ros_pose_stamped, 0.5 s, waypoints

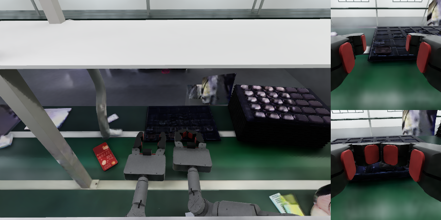R 753 -138 785, 97 -7 -24, -8 -100 -2, 1. L 709 83 796, 97 -5 -24, -6 -100 -4, 106. Base. Camera 133 0 1529, 74 0 -68, 0 -100 -1
right_pose: {position: {x: 0.7534, y: -0.1376, z: 0.7854}, orientation: {x: 0.786, y: -0.036, z: 0.617, w: 0.018}}
right_gripper: {position: 0.0014}
left_pose: {position: {x: 0.7090, y: 0.0827, z: 0.7963}, orientation: {x: 0.788, y: -0.036, z: 0.615, w: 0.001}}
left_gripper: {position: 0.1060}
base: {forward: 0.0000, left: 0.0000, turn_left: 0.000}

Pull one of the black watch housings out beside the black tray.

right_pose: {position: {x: 0.7551, y: -0.1409, z: 0.8094}, orientation: {x: 0.784, y: -0.036, z: 0.619, w: 0.021}}
right_gripper: {position: 0.0000}
left_pose: {position: {x: 0.7089, y: 0.0826, z: 0.7962}, orientation: {x: 0.788, y: -0.036, z: 0.615, w: 0.001}}
left_gripper: {position: 0.1056}
base: {forward: -0.0001, left: -0.0001, turn_left: 0.000}
